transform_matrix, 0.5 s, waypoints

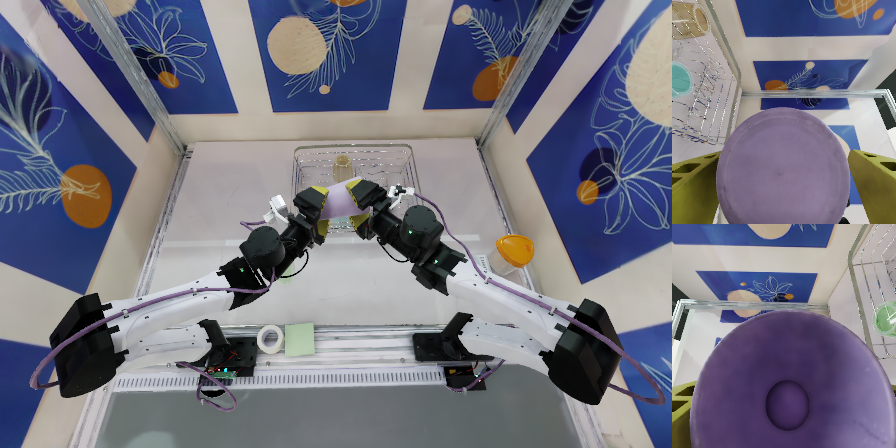R 281 -43 297, 72 69 -3, -1 -3 -100, 82. L 262 14 300, 80 -60 1, -1 1 100, 93. Camera -118 -7 854, 51 0 -86, -2 -100 -1
right matrix: 0.693 -0.007 0.721 0.281 -0.721 -0.035 0.692 -0.043 0.020 -0.999 -0.029 0.297; gripper: 0.082
left matrix: 0.604 -0.007 0.797 0.262 0.797 0.010 -0.604 0.014 -0.004 1.000 0.011 0.300; gripper: 0.093

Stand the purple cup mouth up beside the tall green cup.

right matrix: 0.707 0.054 0.705 0.281 -0.700 -0.088 0.708 -0.081 0.100 -0.995 -0.024 0.292; gripper: 0.041
left matrix: 0.659 -0.041 0.751 0.252 0.743 -0.116 -0.659 0.042 0.114 0.992 -0.046 0.292
